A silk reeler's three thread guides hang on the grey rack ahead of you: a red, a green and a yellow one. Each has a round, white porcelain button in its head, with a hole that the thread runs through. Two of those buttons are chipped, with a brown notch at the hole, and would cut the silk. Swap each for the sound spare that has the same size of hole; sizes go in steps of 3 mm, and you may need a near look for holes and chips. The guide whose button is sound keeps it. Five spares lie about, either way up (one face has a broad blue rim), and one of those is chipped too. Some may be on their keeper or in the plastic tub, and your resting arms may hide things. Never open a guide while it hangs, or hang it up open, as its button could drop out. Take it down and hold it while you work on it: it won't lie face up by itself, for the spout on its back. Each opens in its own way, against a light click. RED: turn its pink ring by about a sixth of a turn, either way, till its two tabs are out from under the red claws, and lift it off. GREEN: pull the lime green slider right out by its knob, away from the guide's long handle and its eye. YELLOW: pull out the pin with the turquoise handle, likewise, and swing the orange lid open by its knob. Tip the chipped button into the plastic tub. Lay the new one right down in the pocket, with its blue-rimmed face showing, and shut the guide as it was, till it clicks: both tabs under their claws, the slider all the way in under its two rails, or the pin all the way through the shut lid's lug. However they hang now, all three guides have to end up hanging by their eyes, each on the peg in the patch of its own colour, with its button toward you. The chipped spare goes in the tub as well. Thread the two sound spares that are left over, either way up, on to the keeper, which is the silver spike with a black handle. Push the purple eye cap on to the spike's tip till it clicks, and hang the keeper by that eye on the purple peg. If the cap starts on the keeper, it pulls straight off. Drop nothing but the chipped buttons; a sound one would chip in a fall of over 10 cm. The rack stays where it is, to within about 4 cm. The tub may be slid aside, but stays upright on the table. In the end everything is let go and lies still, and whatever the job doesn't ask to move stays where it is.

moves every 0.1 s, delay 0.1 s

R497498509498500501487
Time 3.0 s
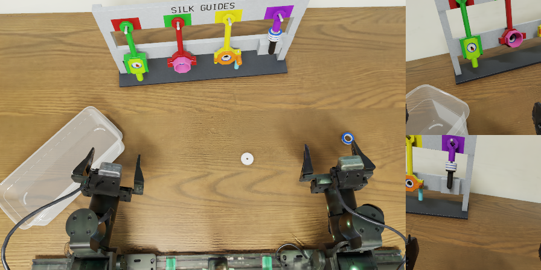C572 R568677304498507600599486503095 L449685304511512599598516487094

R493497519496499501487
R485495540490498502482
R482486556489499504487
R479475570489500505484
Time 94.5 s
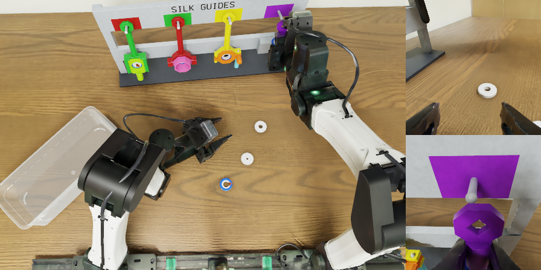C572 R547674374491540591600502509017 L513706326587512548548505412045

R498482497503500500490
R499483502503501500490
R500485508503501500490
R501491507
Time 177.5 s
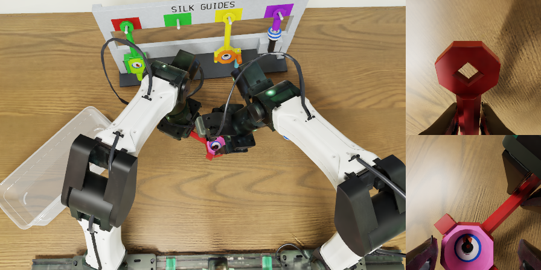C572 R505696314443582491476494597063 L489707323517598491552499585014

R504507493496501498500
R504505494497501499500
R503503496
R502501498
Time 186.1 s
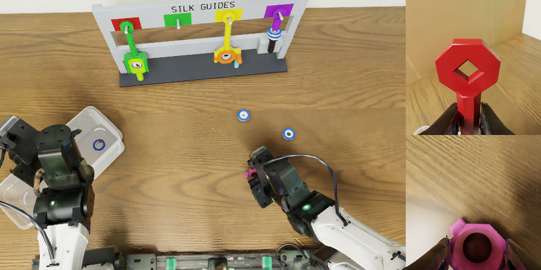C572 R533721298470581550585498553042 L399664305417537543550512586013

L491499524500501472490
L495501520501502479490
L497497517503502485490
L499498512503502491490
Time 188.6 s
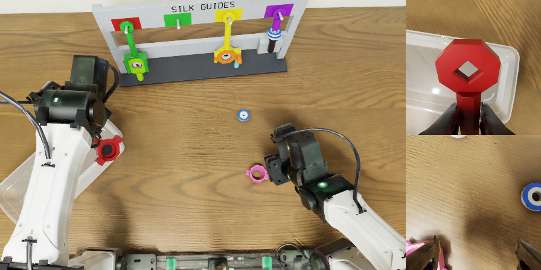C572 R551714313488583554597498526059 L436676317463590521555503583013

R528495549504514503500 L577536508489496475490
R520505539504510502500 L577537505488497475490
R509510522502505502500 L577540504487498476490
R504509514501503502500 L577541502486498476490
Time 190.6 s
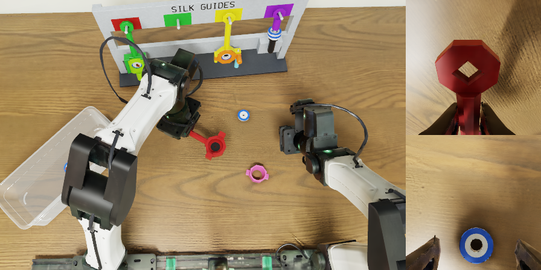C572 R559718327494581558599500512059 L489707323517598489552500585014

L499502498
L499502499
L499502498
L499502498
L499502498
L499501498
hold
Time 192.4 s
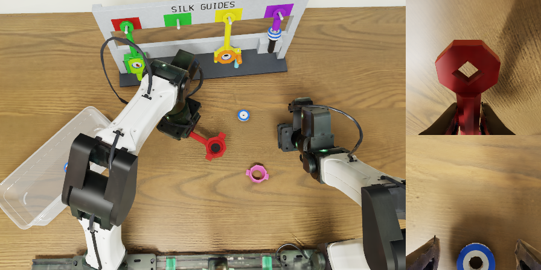C572 R559720331493579561599500511059 L489707322517598489552500585014

R500512487496500500500
R500512487496500500500
R500512487496500500500
R500510490
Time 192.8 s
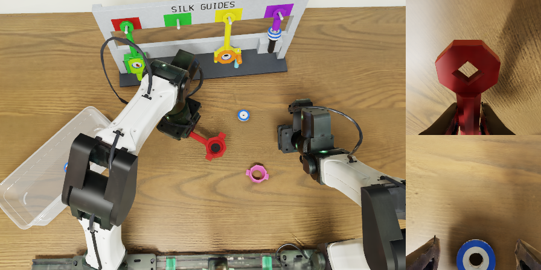C572 R559722329494580559599500511059 L489707322517598489552500585014

R500506494
R499503497
hold
hold
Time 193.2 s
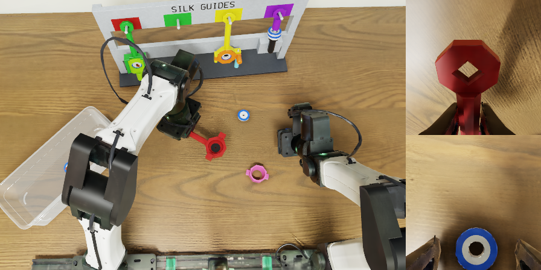C572 R559723327494581558599500511059 L489707322517598489552500585014

hold
hold
R500500500501500500460
R500500500500500500460
R500500500500500499462
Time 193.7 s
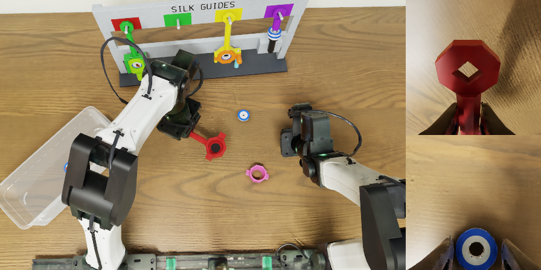C572 R559723327494581558599500511032 L489707322517598489552500585014

R500500500500500499468
R501500500500500499468
R501500500500500499468
R501491500
R501481500
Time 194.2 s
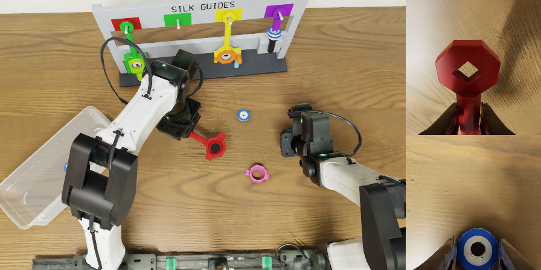C572 R559724327494581558599500511032 L489707322517598489552500585014

R490460498
R478441500504500500490
R459427504509501501490
R449423503511503502490
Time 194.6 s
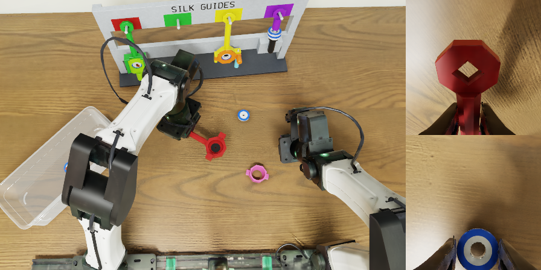C572 R553714320493586551599500514032 L489707322517598489552500585014

R443433495509506502490
R442440492508509502490
R440446490509511503490
R438449489509512504490
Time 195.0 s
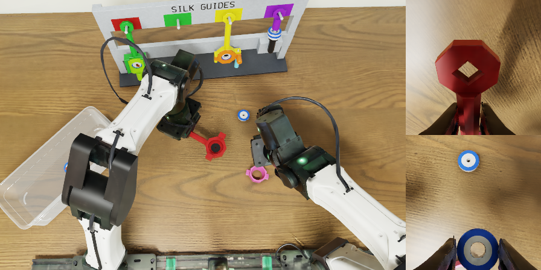C572 R531698313492586551598498517032 L489707322517598489552500585014

R438462488508513504490
R438474488507513503490
R454492499507512503490
R468504511507511504490
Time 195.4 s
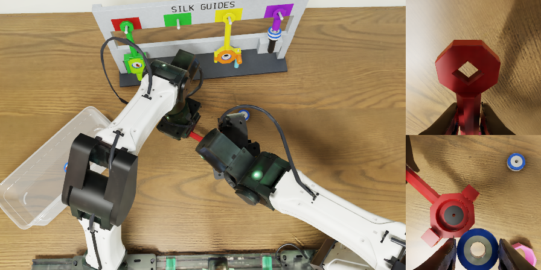C572 R510693306495585552599498513032 L489707322517598489552500585014

R486506518507509503490
R493502518506506503490
R496494514506504502490
R499493510504503501490
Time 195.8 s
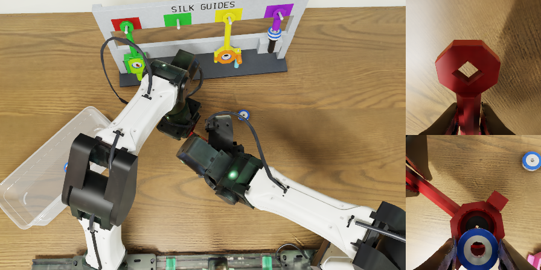C572 R507698309496584555600500507032 L489707322517598489552500585014

R500493508504502500490
R500492508504502501490
R500492508504502501490
R500492508504502500490
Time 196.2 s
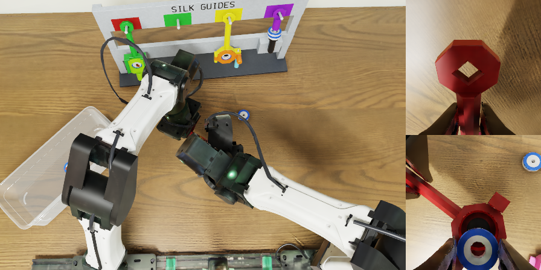C572 R507698309497583555600500506032 L489707322517598489552500585014

R500493507503502500490
R499493506
R498494505
R499496503
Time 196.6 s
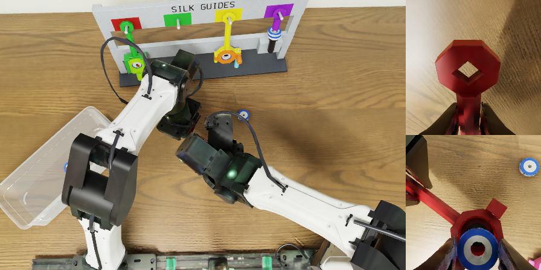C572 R507697310498582557600500505032 L489707322517598489552500585014

hold
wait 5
R500504501
R499508502499501500490
R499511503
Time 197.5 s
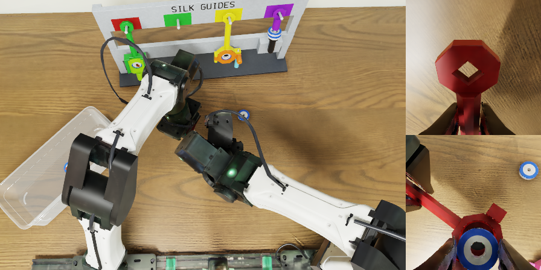C572 R507697311498582558600500504032 L489707322517598489552500585014

R499511503499501500490
R500507502
R500505500
R499503499
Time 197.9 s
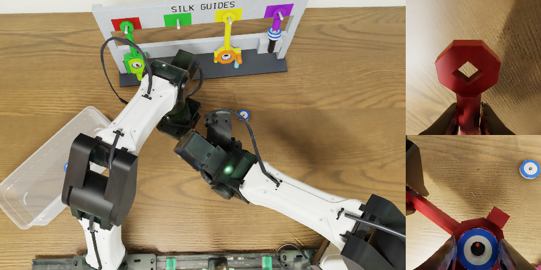C572 R507699312499582557600499503032 L489707322517598489552500585014

R499502499
R499502499
R499502499
R500502499
R500503498
R500503498
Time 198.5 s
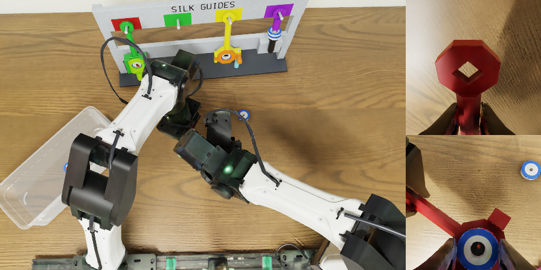C572 R506699313499582558600500503032 L489707322517598489552500585014

R501503498
R501503498
R501503498
R501503498
R501503498
R501503498
R502503498
R501502499
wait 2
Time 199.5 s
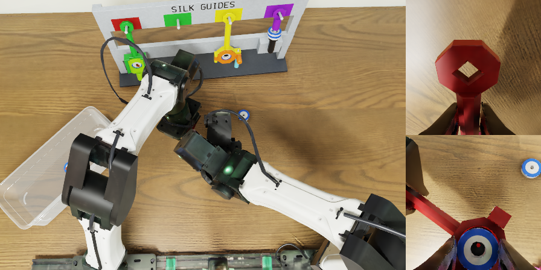C572 R506699312499582557600500503032 L489707322517598489552500585014

hold
R500502500500501500490
R500504500500502501490
R501503500
R501502499
hold
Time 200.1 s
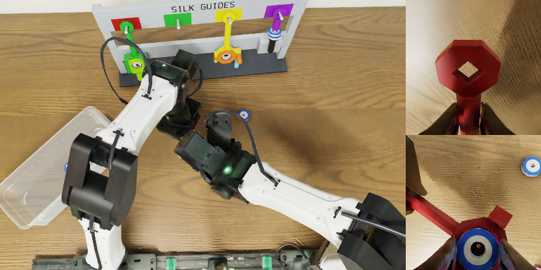C572 R507700312499582557600500502032 L489707322517598489552500585014

hold
hold
R500500500500500500514
R500500500500500500510
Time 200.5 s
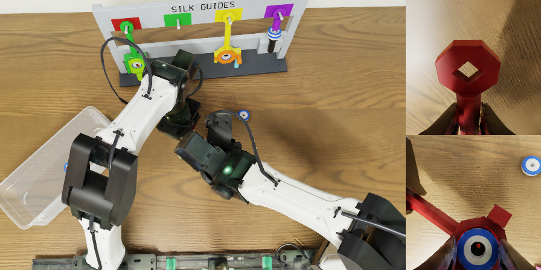C572 R507700312499582557600500501033 L489707322517598489552500585014

R500500500500500500508
hold
hold
hold
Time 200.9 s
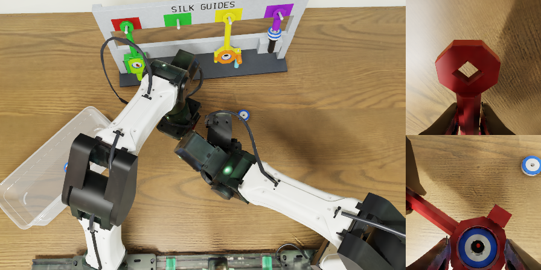C572 R507700312499582557600500501042 L489707322517598489552500585014

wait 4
R500492500
R500485499
R502467490500498501500
R501448483502497504500
R519451480504504506522
R533463480506511508522
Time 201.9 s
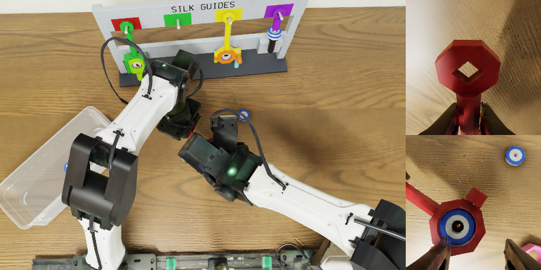C572 R512694307502584554600496501053 L489707322517598489553500585014

R546497480505515505510
R554526479503517501500
R546542484503515500500
R539543490504514500500
